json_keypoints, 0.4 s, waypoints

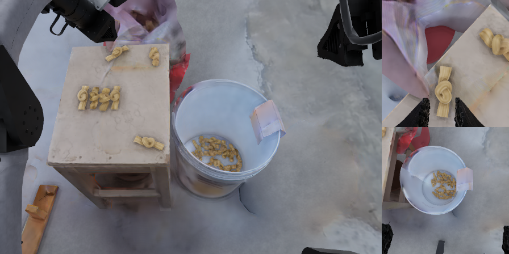R 277 -266 311, 49 3 -87, 3 -100 -1, 94. L 574 95 74, 32 -38 -87, -77 -64 0, 24. Camera 54 0 553, 46 -12 -88, -13 -99 7
{"right": {"points": [217.9, -269.2, 415.3, 274.8, -208.9, 311.5, 278.4, -322.8, 310.0]}, "left": {"points": [536.2, 140.0, 178.6, 557.5, 80.4, 74.3, 591.3, 108.8, 74.4]}}

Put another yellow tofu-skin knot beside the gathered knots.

{"right": {"points": [217.7, -269.2, 415.4, 274.6, -208.8, 311.6, 278.3, -322.8, 310.1]}, "left": {"points": [537.7, 138.3, 118.8, 559.3, 76.4, 15.9, 593.3, 104.9, 15.4]}}
